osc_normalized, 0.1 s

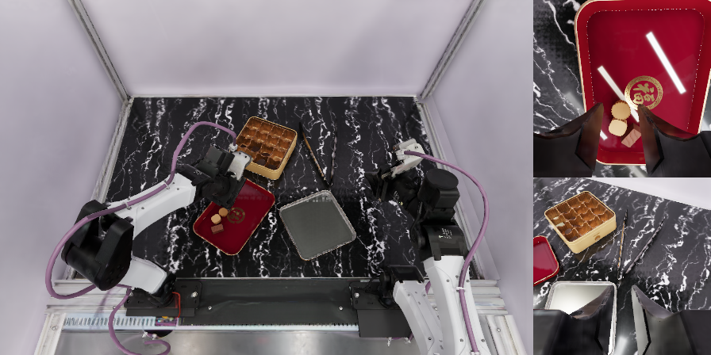R 248 -238 247, 88 41 -25, 43 -90 0, 22. L 266 145 75, 43 -26 -86, -54 -84 -2, 39. Camera -186 22 938, 52 0 -86, 1 -100 0

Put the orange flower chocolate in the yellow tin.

[0.000, 0.000, 0.000, 0.000, 0.000, 0.000, 0.50, -0.012, 0.006, -0.013, 0.001, 0.000, -0.008, 0.13]
